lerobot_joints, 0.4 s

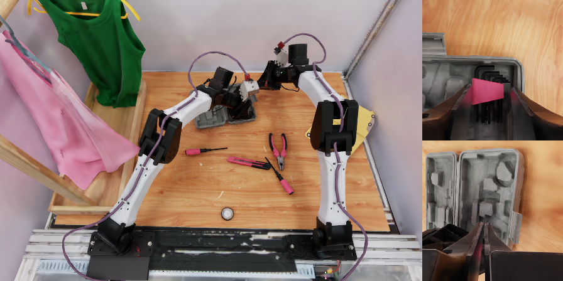R joints 5 142 123 -26 -38 19, 586 -141 96, 50 66 -56, 23 -73 -65, 4. L joints -31 153 131 -22 39 29, 500 -103 35, 15 -82 -55, -98 -21 4, 41. Camera -118 11 854, 51 3 -86, 2 -100 -2
{"right_j1.pos": 4.9, "right_j2.pos": 142.3, "right_j3.pos": 123.1, "right_j4.pos": -25.8, "right_j5.pos": -37.8, "right_j6.pos": 19.3, "right_grip.pos": 5, "left_j1.pos": -31.4, "left_j2.pos": 153.5, "left_j3.pos": 131.3, "left_j4.pos": -21.9, "left_j5.pos": 38.9, "left_j6.pos": 29.5, "left_grip.pos": 47}

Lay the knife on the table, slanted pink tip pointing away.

{"right_j1.pos": 5.0, "right_j2.pos": 141.7, "right_j3.pos": 122.4, "right_j4.pos": -26.4, "right_j5.pos": -37.8, "right_j6.pos": 18.1, "right_grip.pos": 22, "left_j1.pos": -29.7, "left_j2.pos": 149.5, "left_j3.pos": 139.1, "left_j4.pos": -31.8, "left_j5.pos": 36.8, "left_j6.pos": 27.5, "left_grip.pos": 47}
